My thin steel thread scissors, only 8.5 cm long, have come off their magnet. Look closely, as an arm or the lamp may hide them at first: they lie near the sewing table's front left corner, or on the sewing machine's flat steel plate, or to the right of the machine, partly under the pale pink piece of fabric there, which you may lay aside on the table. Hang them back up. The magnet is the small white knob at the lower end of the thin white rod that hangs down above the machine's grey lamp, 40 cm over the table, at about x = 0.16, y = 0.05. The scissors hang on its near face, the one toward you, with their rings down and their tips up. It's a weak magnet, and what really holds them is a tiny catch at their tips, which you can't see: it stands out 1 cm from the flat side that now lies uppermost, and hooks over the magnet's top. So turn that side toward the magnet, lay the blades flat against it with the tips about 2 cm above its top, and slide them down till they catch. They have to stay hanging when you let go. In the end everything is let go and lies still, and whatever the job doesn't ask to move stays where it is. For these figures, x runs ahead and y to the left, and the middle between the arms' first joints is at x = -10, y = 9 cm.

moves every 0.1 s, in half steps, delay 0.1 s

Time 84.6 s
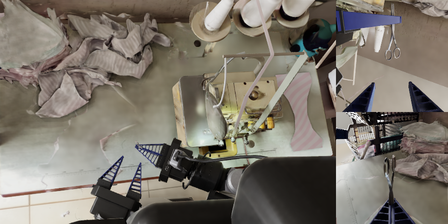C574 R522722267408517535536502593003e642682212 L519702257538516591408520534046e448650172

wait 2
L500500500502502502500e500500500
L500496502505502508500e498500502
L500494504510504513500e496502504
L505484506516508516500e495502509
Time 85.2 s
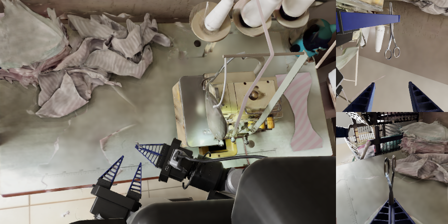C574 R522722267408517535536502593003e642682212 L519701257538515591408516536046e448650172

L503482510521510524500e493502511
L503480510526510531500e491502511
L505476509530512535500e489502513
L507472511534514538500e488500515
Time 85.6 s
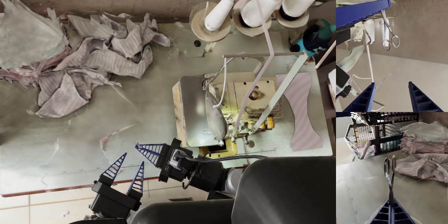C574 R522722267408517535536502593003e642682212 L520697259543508590410492543046e446651174

L509472511539514544500e488500517
L511470507543514545500e488500517
L513470505546516547500e486500520
L513470505550514551500e484498522
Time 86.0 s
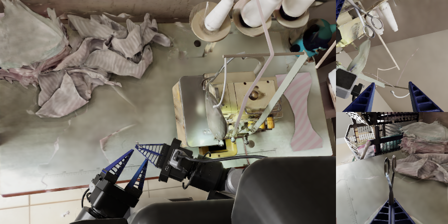C574 R522722267408517535536502593003e642682212 L523691260551497586425450543046e444651177

L516470502556514554500e485500524
L518472498558514554500e485498524
L515476494563514555500e485496524
L517478492565514555500e485496524
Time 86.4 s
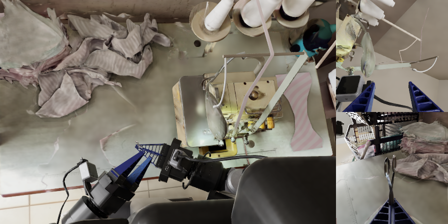C574 R522722267408517535536502593004e642682212 L527685260564486576457412519046e440650182

L515482490568514555500e485496526
L517486488570514553500e485496526
L515492486572512552500e485496528
L512496485576512550500e487494526
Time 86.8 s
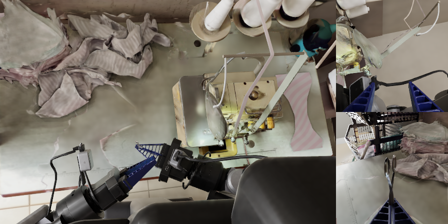C574 R522722267408517535536502593004e642682212 L531681257578479559497404471046e437649187

L510500485578514548500e487494526
L506506485578514548500e487492528
L504510485578514546500e487490526
L503514488577514542500e489490525
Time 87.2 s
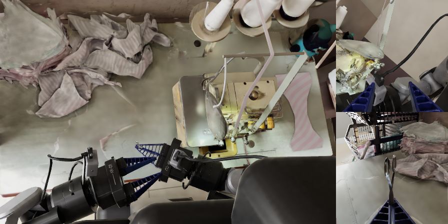C574 R522722267408517535536502593004e642682212 L533682252592482536522447418046e434647193

L499516490577514538500e489492525
L495520491574516536500e491490525
L493522493572518534500e491490523
L490524497570518530500e491490523
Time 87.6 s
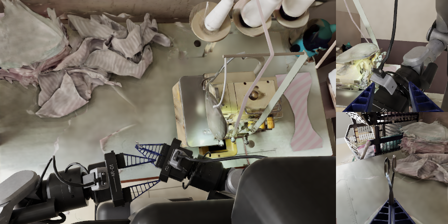C574 R522722267408517535536502593004e642682212 L533685250598491520520499402046e432645197

L488524499568516529500e492490521
L486524502563516525500e492488519
L486522502559518524500e494490519
L484522504555518522500e494490517
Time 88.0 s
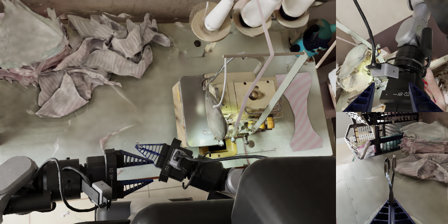C574 R522722267408517535536502593004e642682212 L531690249600505506503549413046e431643201

L485520508548516519500e496492515
L485518508544514517500e495492513
L485516508538514514500e497492510
L487514508532512513500e497494510
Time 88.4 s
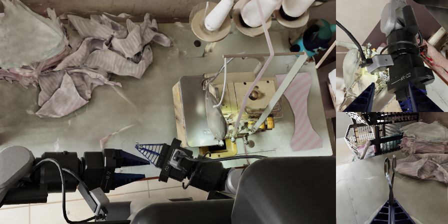C574 R522722267408517535536502593004e642682212 L528694250598517499486576436046e430641204

L487512508525508509500e497494508
L491508505517506506500e499496506
L494506505509504505500e498500504
L496504502e500500502
